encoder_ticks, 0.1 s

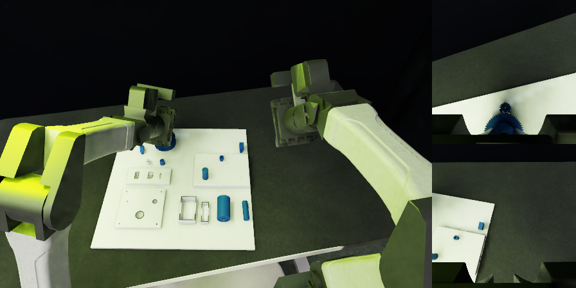R joints 0 73 60 -38 -1 0, 317 -250 156, 63 1 -77, 0 -100 -1, 29. L joints -24 118 79 -2 1 1, 481 35 49, 69 -32 -65, -43 -90 -1, 30. Camera -115 1 703, 64 -13 -76, -19 -98 0
2046,2882,2732,1620,2042,2048,29,1773,3391,2944,2030,2056,2065,30

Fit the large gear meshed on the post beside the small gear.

2046,2882,2732,1620,2042,2048,30,1772,3396,2946,2026,2054,2064,0
